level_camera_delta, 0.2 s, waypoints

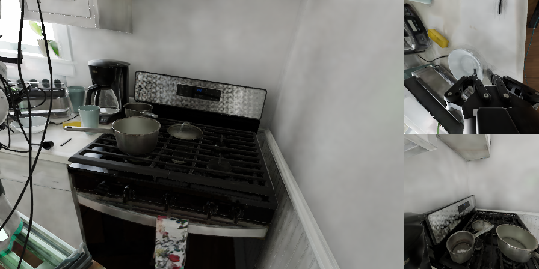R -772 422 797, 6 86 51, -39 49 -78, 37. Camera 462, 5 41 91, 99 -12 0

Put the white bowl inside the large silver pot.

R495509505501501499499
